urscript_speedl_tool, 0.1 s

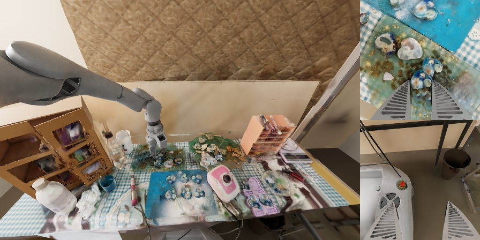R 367 816 -28, -2 87 49, 100 3 -2, 119. L -126 599 481, 0 100 0, -83 0 -56, 47. Base. Camera 618, 0 58 81, 100 0 0

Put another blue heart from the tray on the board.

speedl(in_tool([0.000, 0.000, 0.000, 0.00, 0.00, 0.00]), a=5) # right
rq_move(2) # right
speedl(in_tool([-0.001, 0.003, -0.044, 0.00, 0.00, 0.00]), a=5) # left
rq_move(162) # left
set_base([0.000, 0.000, 0.00])
